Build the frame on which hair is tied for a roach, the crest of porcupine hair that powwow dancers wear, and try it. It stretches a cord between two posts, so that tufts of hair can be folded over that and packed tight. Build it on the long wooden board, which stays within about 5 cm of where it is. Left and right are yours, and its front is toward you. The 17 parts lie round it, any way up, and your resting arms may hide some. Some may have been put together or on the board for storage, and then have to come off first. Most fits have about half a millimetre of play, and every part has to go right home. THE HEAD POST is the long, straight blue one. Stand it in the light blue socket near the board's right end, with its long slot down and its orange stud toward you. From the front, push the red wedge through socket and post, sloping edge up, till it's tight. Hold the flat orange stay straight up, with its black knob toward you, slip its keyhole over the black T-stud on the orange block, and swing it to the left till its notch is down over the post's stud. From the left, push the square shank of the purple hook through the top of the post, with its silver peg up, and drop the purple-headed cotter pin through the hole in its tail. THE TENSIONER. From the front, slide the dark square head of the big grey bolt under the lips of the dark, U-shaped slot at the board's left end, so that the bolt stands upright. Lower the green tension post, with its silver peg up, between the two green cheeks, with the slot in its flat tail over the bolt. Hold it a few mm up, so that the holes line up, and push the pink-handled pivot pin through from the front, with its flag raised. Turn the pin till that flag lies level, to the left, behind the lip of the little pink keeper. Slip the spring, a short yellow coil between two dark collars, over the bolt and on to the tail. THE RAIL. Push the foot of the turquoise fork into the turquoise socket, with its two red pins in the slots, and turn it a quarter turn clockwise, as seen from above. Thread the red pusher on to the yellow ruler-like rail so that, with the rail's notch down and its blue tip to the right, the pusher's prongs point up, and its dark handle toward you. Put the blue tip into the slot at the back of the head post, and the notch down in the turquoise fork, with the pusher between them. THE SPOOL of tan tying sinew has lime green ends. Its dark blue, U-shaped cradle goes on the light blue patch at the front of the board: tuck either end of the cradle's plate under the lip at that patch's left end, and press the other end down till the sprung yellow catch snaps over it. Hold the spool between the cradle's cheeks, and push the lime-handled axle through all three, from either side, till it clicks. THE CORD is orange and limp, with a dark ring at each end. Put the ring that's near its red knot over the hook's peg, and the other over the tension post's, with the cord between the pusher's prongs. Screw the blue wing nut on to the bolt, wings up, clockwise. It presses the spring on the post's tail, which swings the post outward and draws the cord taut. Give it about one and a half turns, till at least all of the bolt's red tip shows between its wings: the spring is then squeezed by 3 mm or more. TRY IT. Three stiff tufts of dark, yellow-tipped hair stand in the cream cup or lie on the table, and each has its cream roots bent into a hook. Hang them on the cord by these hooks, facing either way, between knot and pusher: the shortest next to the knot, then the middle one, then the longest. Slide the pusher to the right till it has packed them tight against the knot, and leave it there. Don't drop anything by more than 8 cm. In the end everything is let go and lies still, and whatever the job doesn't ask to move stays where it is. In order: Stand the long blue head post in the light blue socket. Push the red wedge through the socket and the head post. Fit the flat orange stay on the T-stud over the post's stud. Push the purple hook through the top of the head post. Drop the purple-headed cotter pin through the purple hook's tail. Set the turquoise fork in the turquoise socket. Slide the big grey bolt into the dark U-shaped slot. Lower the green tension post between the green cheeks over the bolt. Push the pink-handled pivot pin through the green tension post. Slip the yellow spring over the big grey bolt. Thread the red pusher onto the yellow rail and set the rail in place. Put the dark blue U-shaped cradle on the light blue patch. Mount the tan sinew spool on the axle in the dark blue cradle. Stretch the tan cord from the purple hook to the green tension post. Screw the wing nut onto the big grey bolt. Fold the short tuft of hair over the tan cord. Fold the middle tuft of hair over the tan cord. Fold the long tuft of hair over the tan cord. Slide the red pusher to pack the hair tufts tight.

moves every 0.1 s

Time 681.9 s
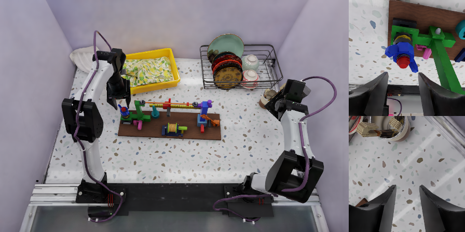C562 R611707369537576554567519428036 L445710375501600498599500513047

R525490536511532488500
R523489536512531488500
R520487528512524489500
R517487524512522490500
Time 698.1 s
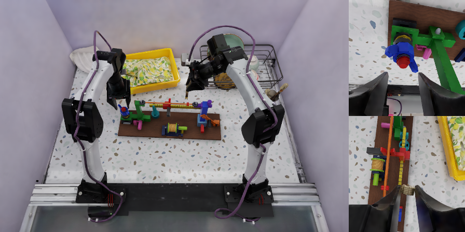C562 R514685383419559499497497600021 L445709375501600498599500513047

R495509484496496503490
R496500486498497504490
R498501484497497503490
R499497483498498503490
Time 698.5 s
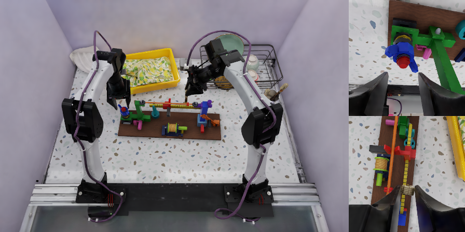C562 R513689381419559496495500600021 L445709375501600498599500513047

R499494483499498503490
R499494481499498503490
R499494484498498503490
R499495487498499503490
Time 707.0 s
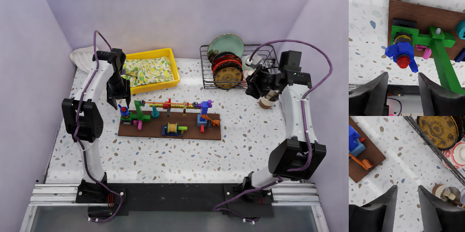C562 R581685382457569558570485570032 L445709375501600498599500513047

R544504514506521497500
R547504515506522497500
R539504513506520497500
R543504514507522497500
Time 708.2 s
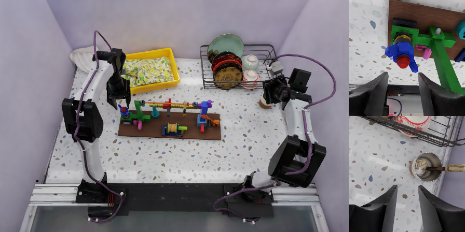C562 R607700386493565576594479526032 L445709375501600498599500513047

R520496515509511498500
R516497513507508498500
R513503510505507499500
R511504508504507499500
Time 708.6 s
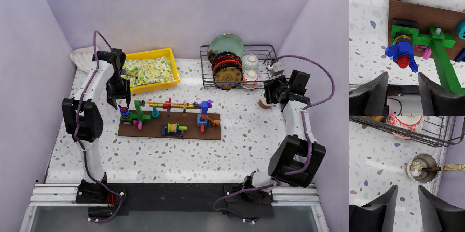C562 R608701387497563578595477522032 L445709375501600498599500513047

R511505508504506499500
R510505508503506499500
R510505508503506500500
R509503508504505500500
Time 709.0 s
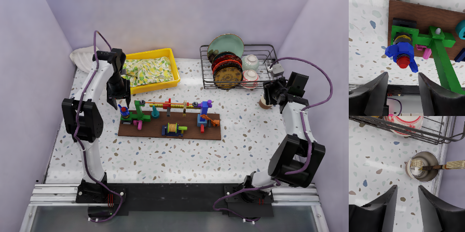C562 R609703387499563578595478520032 L445709375501600498599500513047

R509502508503505500500
R509501508503504499500
R509498509504504499500
R509498509504504499500
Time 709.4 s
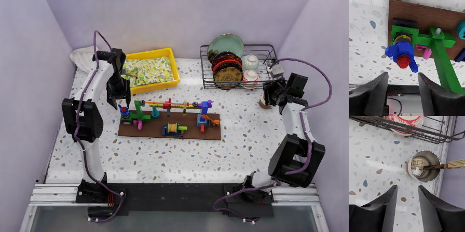C562 R609704387499562578596478519032 L445709375501600498599500513047

R509498509503504499500
R508499508503504499500
R506500506502503500500
R504500504
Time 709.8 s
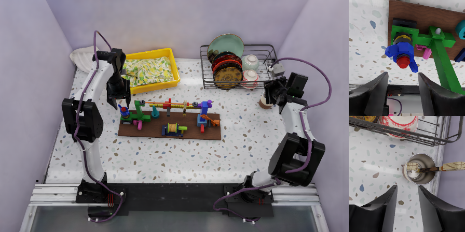C562 R610704389501560580596476516032 L445709375501600498599500513047

R502500501
hold
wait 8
R502504508500500499500
R505505515501501498500
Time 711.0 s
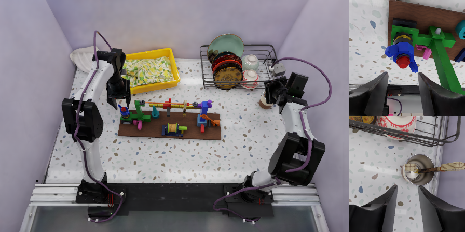C562 R611704389502560580596477515032 L445709375501600498599500513047

R506506518
R505503520503501497500
R504496520504500497500
R503491521506500497500
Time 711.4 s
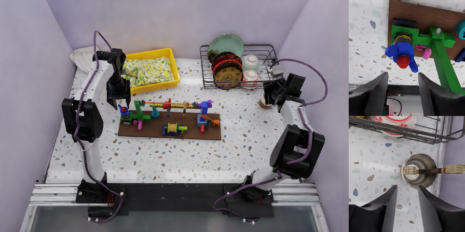C562 R613710392503563578596477514032 L445709375501600498599500513047

R501490519505500498500
R500490518505499498500
R498490518504499498500
R497492518504499498500
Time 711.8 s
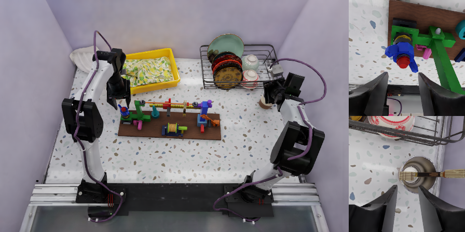C562 R614712393504562578596477514032 L445709375501600498599500513047

R496493518503499498500
R496492516504499499500
R496489514504499499500
R497487513504499498500
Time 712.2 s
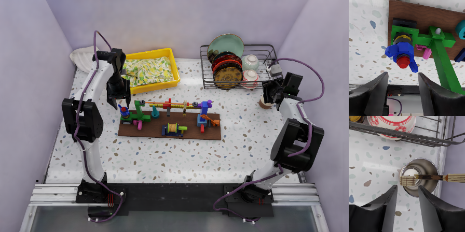C562 R614713395504563577596477514032 L445709375501600498599500513047

R497486512504499498500
R497486512504499498500
R496487511504498499500
R496489510504498499500
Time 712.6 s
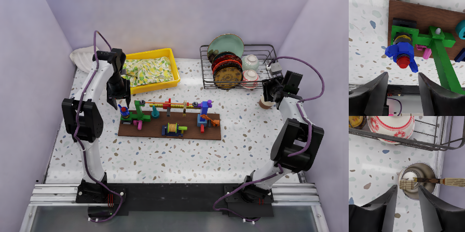C562 R613711397504561579596476514032 L445709375501600498599500513047

R498493506
R499497503
hold
hold
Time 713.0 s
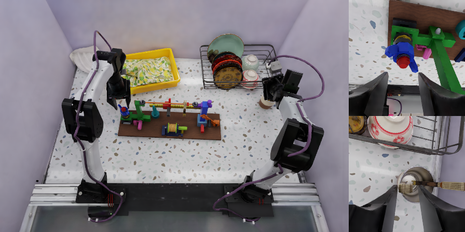C562 R613710398504560580596475514032 L445709375501600498599500513047

hold
R499500500500500500475
R499500500500500500475
R499500500500500500482
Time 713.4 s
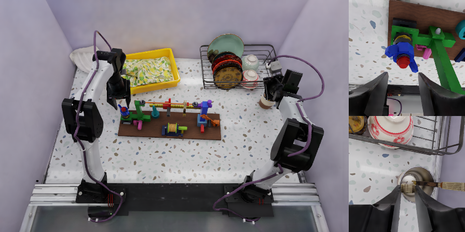C562 R613710398504560580596475514020 L445709375501600498599500513047

R500500500500500500488
R500500500500500500488
R500500500500500500488
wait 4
R498495497498500501490
R496489494496500501490
R497479494495501502490
R498473492494501502490
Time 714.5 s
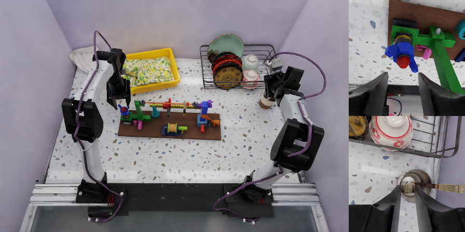C562 R613706399503560580596475515020 L445709375501600498599500513047

R496466491495500501490
R492462489495499501490
R487464483495495500490
R484466478494491499490
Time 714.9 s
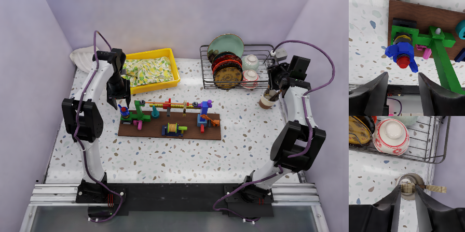C562 R612694400502561579596476516020 L445709375501600498599500513047

R478470468493485498490
R472471461492480497490
R465473456491478497490
R461475455490477498490
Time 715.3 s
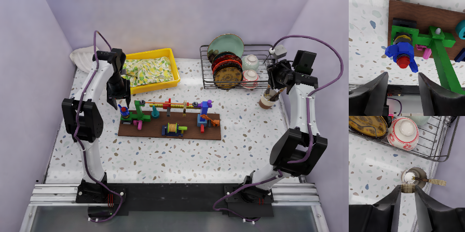C562 R606686394492565576592476530020 L445709375501600498599500513047

R463481460490480499490
R460486461489481500490
R458489461488483500490
R458490462488483500490
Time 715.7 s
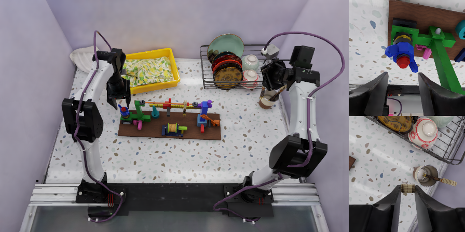C562 R595681387481571568586479547020 L445709375501600498599500513047

R456488462489483500490
R456488462489484500490
R457491463489484501490
R455492463490484501490
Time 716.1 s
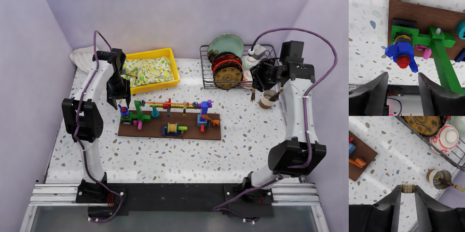C562 R582677382471575559578483560020 L445709375501600498599500513047

R455495463490484501490
R456497464490484501490
R456496465490483501490
R457496466491483502490
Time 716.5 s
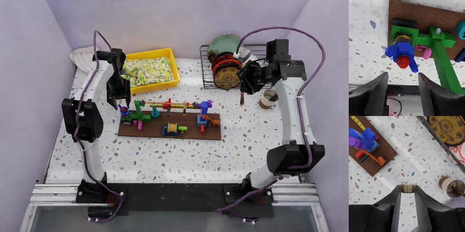C562 R568675376462578549568488572020 L445709375501600498599500513047

R458498467491483502490
R456503468491482502490
R456505469491482503490
R456506471492482503490
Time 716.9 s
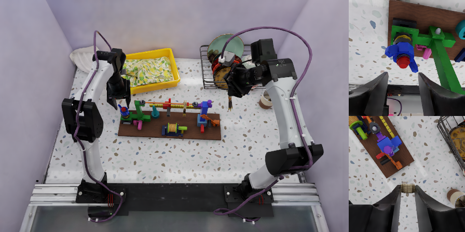C562 R554673370453579539556492583020 L445709375501600498599500513047

R457507472492482504490
R456508474493482505490
R456507475494482505490
R455508478495482506490
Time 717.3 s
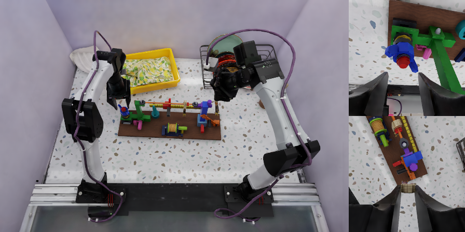C562 R540674365444578528541497591020 L445709375501600498599500513047

R455509481496482508490
R456510485497482508490
R455513489498483510490
R453515492499482511490
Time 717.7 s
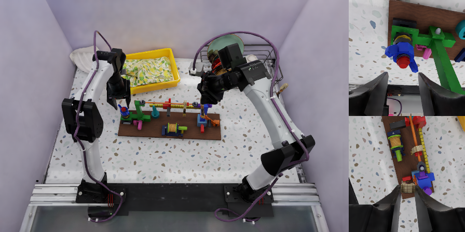C562 R527675362436574520528499596020 L445709375501600498599500513047

R456515494500484511490
R456515501502484513490
R458515505503485514490
R464514506503487513490
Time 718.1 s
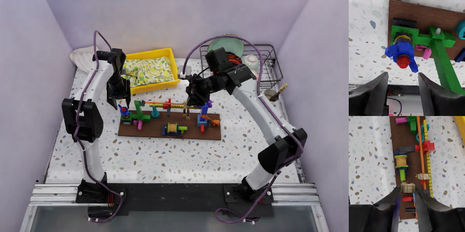C562 R514679362427567512515500599020 L445709375501600498599500513047

R471517509502489511490
R478516510502491509490
R485515509502493507490
R491516507500495505490
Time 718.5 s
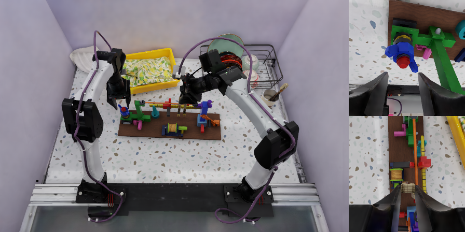C562 R506683367420559509509498600020 L445709375501600498599500513047

R497515505499496503490
R500514504498496502490
R503513502498497501490
R504512502498497500490
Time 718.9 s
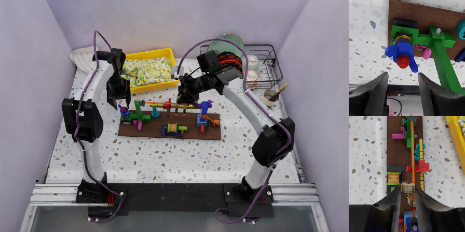C562 R505686369419558507507498600020 L445709375501600498599500513047

R505510503498498500490
R506511504497498500490
R507510506497499500490
R507507506
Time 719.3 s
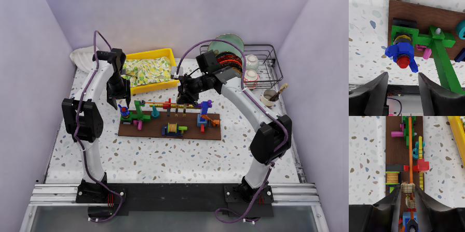C562 R505689371419559506507500600020 L445710375501600498599500513047

R506503503
R505500501
R505499499
R505499499
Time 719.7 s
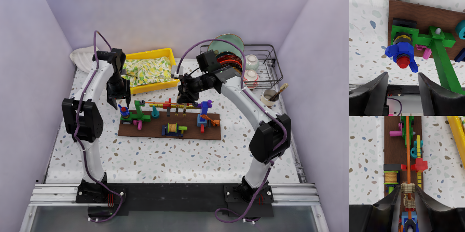C562 R505689372419559506508500600020 L445710375501600498599500513047

R505500499
R505500499
R505501499
R503502497
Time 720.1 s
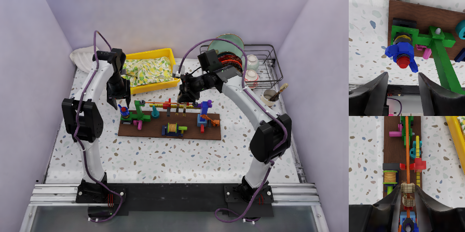C562 R506689372418558506506499600020 L445710375501600498599500513047

R502502497
R501502497
R501502498
hold
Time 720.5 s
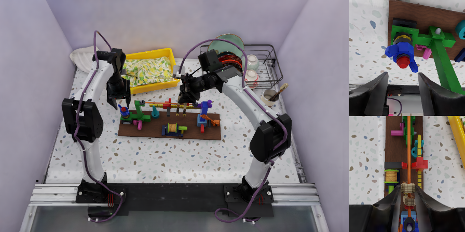C562 R506689372419558505506500600020 L445710375501600498599500513047

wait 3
R503503501500500499490
R505505501
R506507502
R506509502
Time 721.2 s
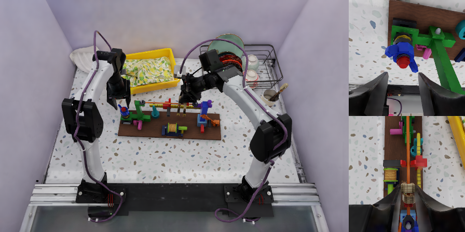C562 R507689372419558505506500600020 L445710375501600498599500513047

R503511501
R502514500
R501516500
R500517501
